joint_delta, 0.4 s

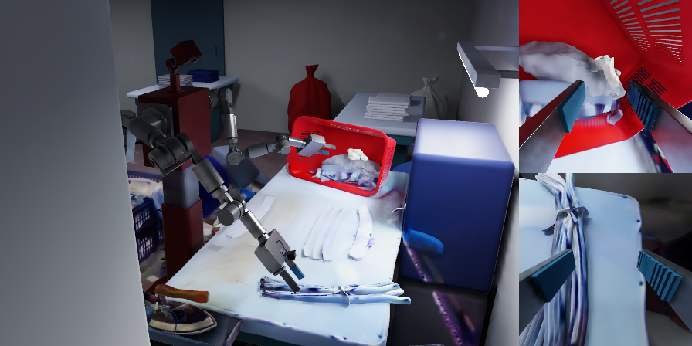R joints -11 63 117 47 -35 -3 -10, 645 -427 96, 66 -1 -75, 10 -99 10, 73. L joints -101 -99 65 -98 38 35 -71, 508 682 185, 70 64 -31, 64 -38 67, 51. Camera 953 -1612 899, -32 88 -34, 94 34 0

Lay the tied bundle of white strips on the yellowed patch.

R425568533446423399626501 L500500500500500500500501
